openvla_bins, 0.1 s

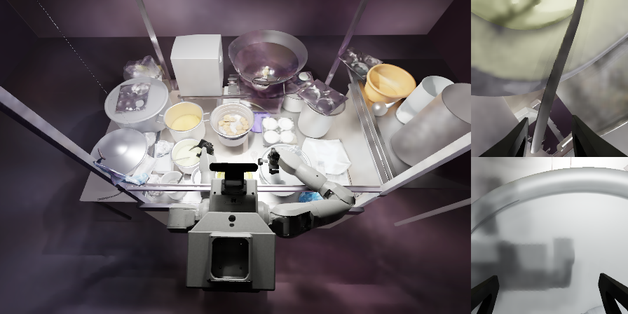R 254 73 1462, 2 47 88, 2 -88 47, 89. L -248 -110 1633, -29 -32 90, -80 -44 -41, 38. Camera 1553, -2 -49 -87

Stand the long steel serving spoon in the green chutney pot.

128 128 128 128 128 128 254 129 130 125 129 127 131 108
